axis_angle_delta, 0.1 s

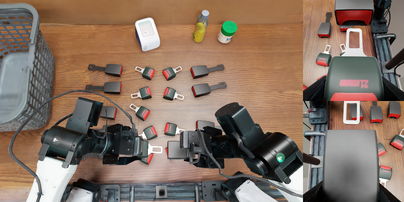R 117 -72 259, 7 62 -78, 100 -9 1, 48. L 128 74 257, -6 -77 -63, -100 9 -2, 51. Camera 35 46 888, 35 -3 -94, -4 -100 1

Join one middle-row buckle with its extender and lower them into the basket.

right position: -0.6 0.5 0.2; rotation: 0.45 0.89 -0.02 2.1; gripper: 3.0
left position: -0.6 -0.5 -0.1; rotation: 0.04 0.98 -0.18 2.4; gripper: 3.0
